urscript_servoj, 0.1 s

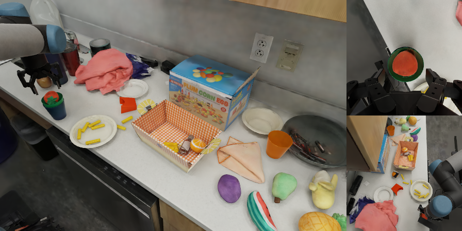R joints -149 -76 98 -112 -90 -34, 417 409 146, 0 0 -100, 91 -42 0, 71. Camera 105 -404 672, 60 43 -68, 58 -82 0
servoj([-2.5975, -1.3194, 1.7018, -1.9462, -1.5682, -0.5920])
rq_move(42)

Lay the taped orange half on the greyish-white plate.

servoj([-2.5970, -1.3343, 1.6799, -1.9166, -1.5699, -0.5916])
rq_move(40)
